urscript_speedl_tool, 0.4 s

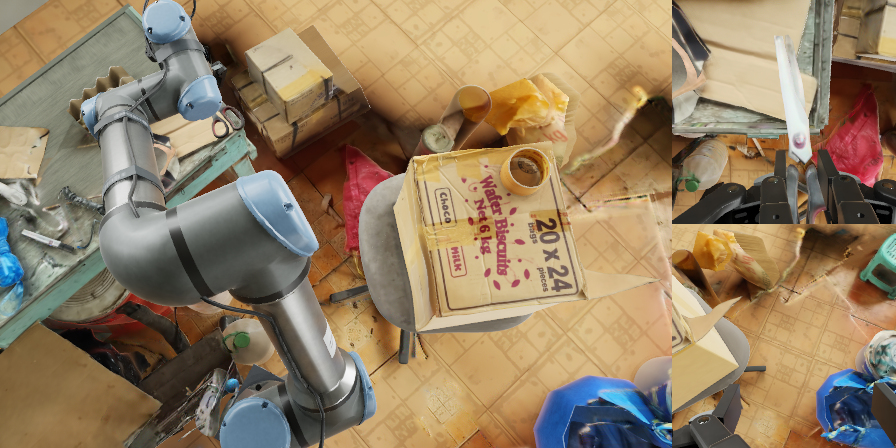R 584 749 -84, 20 88 44, 90 1 -43, 87. L -282 1126 532, 0 100 0, 72 0 70, 23. Camera 1297, 0 97 22, 100 0 0

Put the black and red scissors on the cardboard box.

speedl(in_tool([0.000, 0.000, 0.000, 0.00, 0.00, 0.00]), a=5) # right
rq_move(1) # right
speedl(in_tool([-0.259, 0.302, -0.154, 0.00, 0.00, 0.31]), a=5) # left
rq_move(254) # left
